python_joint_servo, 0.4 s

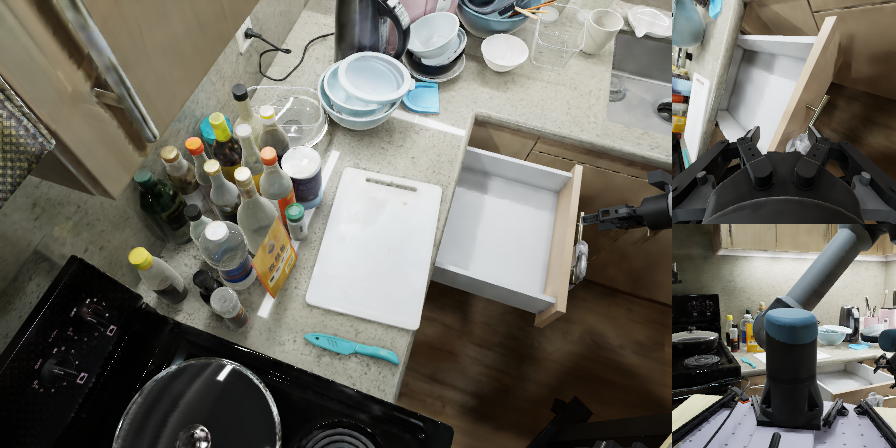R joints -245 -48 119 -157 -51 -30, 470 -332 6, 54 31 -78, -43 -70 -58, 75. Camera 495 427 901, 36 -29 -88, -64 -76 -1
arm.servo_j([-4.280, -0.837, 2.075, -2.732, -0.895, -0.517])
arm.gripper.move(0.075)

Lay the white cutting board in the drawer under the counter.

arm.servo_j([-4.082, -0.999, 2.128, -2.776, -0.910, -0.720])
